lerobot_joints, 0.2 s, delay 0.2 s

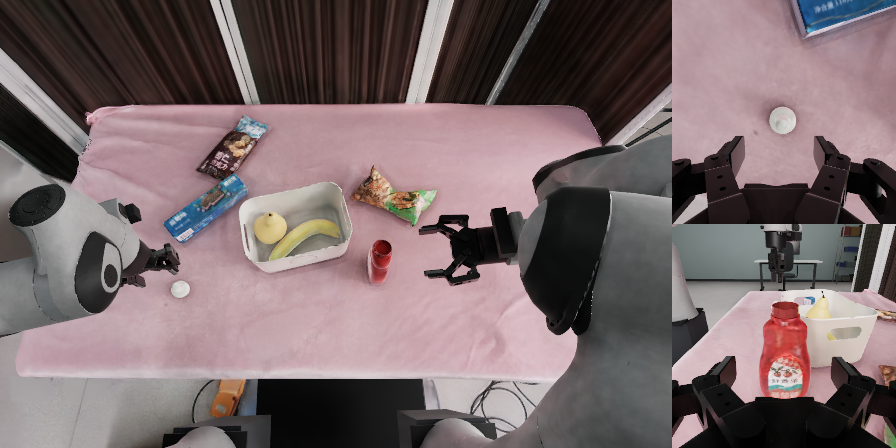R joints -1 26 -27 -136 66 83 149, 388 -212 124, 0 98 -21, 100 0 0, 84. L joints 2 -12 14 -160 6 149 -55, 361 346 118, 0 0 -100, 36 -93 0, 60. Camera 136 -40 864, 40 1 -92, -3 -100 -3
{"right_j1.pos": -1.4, "right_j2.pos": 26.1, "right_j3.pos": -26.8, "right_j4.pos": -135.8, "right_j5.pos": 65.7, "right_j6.pos": 83.2, "right_j7.pos": 148.9, "right_grip.pos": 99, "left_j1.pos": 1.7, "left_j2.pos": -11.8, "left_j3.pos": 14.4, "left_j4.pos": -160.4, "left_j5.pos": 5.8, "left_j6.pos": 148.6, "left_j7.pos": -55.0, "left_grip.pos": 70}

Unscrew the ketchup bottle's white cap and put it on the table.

{"right_j1.pos": -1.4, "right_j2.pos": 26.1, "right_j3.pos": -26.8, "right_j4.pos": -135.8, "right_j5.pos": 65.7, "right_j6.pos": 83.2, "right_j7.pos": 148.9, "right_grip.pos": 100, "left_j1.pos": 1.1, "left_j2.pos": -12.8, "left_j3.pos": 15.0, "left_j4.pos": -160.7, "left_j5.pos": 5.9, "left_j6.pos": 148.2, "left_j7.pos": -55.3, "left_grip.pos": 70}
